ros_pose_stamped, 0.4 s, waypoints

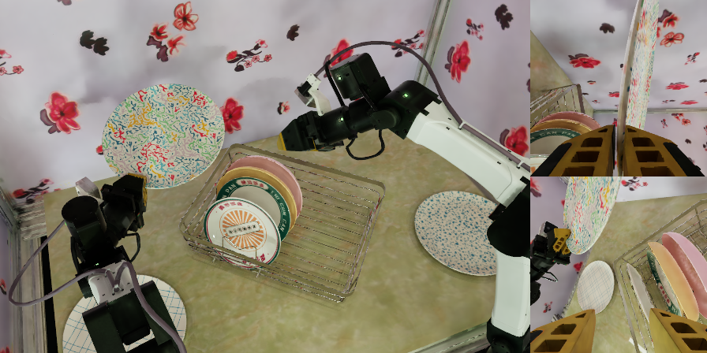R 418 -14 326, 41 70 -58, 38 -71 -59, 39. L 488 264 260, 80 -60 -5, 2 -6 100, 4. Camera -196 262 964, 64 -24 -73, -35 -94 0
right_pose: {position: {x: 0.4180, y: -0.0138, z: 0.3261}, orientation: {x: -0.883, y: -0.104, z: -0.276, w: 0.366}}
right_gripper: {position: 0.0392}
left_pose: {position: {x: 0.4878, y: 0.2640, z: 0.2596}, orientation: {x: 0.654, y: 0.311, z: 0.319, w: 0.611}}
left_gripper: {position: 0.0040}

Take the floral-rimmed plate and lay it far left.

right_pose: {position: {x: 0.3920, y: -0.0121, z: 0.2943}, orientation: {x: -0.913, y: -0.144, z: -0.277, w: 0.261}}
right_gripper: {position: 0.0320}
left_pose: {position: {x: 0.5136, y: 0.3158, z: 0.2243}, orientation: {x: 0.711, y: 0.300, z: 0.257, w: 0.582}}
left_gripper: {position: 0.0000}
